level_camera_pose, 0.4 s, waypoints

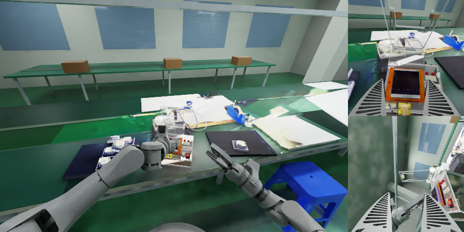R 181 475 502, -70 -34 63, -2 89 45, 83. L -24 517 612, 14 54 83, 99 -6 -13, 104. Base. Camera 685, 0 50 87, 100 -1 0
R545619376430466563498589545083 L494629403514554583599494487104 B500500500

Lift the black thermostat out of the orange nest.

R545618375430465562496589546085 L495631403513556582599499485106
